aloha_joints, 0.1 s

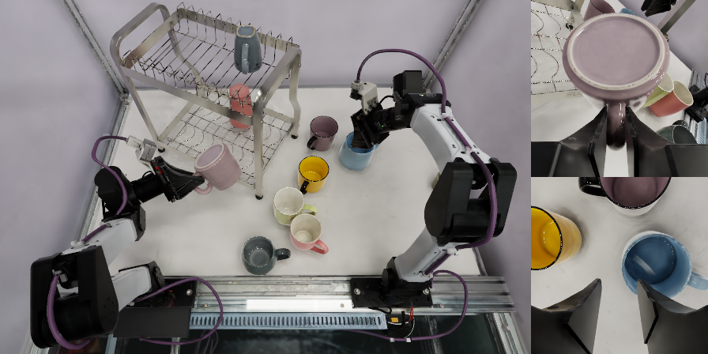R joints -1 99 81 -46 -30 -36, 394 -249 151, 41 49 -77, 69 -72 -9, 39. L joints 12 66 15 47 70 -27, 258 193 179, 53 -85 -2, -73 -46 50, 16. Camera -126 2 848, 50 2 -87, 0 -100 -2
[0.210, 1.159, 0.265, 0.823, 1.227, -0.470, 0.18, -0.020, 1.725, 1.414, -0.799, -0.528, -0.632, 0.43]

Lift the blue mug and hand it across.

[0.132, 1.327, 0.340, 0.968, 1.132, -0.378, 0.00, -0.016, 1.734, 1.379, -0.723, -0.534, -0.624, 0.44]
